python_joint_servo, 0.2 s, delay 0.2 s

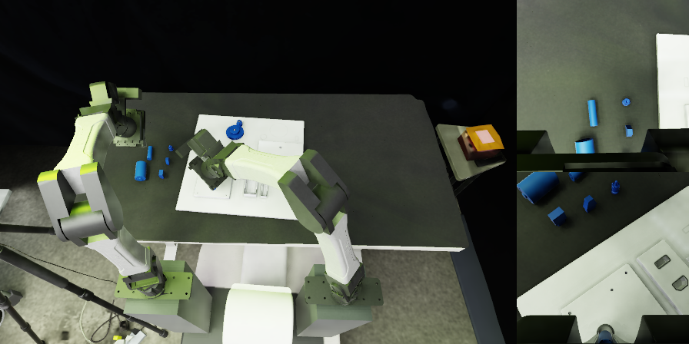R joints 51 115 83 -24 0 0, 293 121 48, 35 44 -83, 79 -62 0, 13. L joints 15 93 74 -39 8 12, 371 336 128, 55 1 -83, 1 -100 0, 28. Camera -172 -42 878, 52 3 -85, 3 -100 -1
right.servo_j([0.899, 2.010, 1.452, -0.415, 0.000, 0.000])
right.gripper.move(0.013)
left.servo_j([0.264, 1.622, 1.298, -0.676, 0.138, 0.216])
left.gripper.move(0.028)

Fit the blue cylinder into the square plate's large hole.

right.servo_j([0.897, 2.042, 1.486, -0.430, -0.001, -0.002])
right.gripper.move(0.000)
